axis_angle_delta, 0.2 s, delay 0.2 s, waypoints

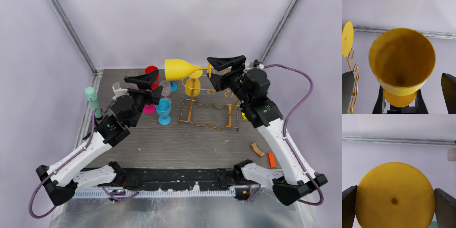R 322 -131 461, 92 39 -7, -2 -12 -99, 75. L 284 77 437, 95 -30 1, 2 11 99, 86. Camera -162 11 973, 49 2 -87, -1 -100 -3

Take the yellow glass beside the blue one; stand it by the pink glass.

right rotation: -0.35 -0.93 -0.14 0.3; gripper: 6.1
left position: -0.4 -5.7 0.9; rotation: 0.47 0.02 0.88 1.9; gripper: 8.7
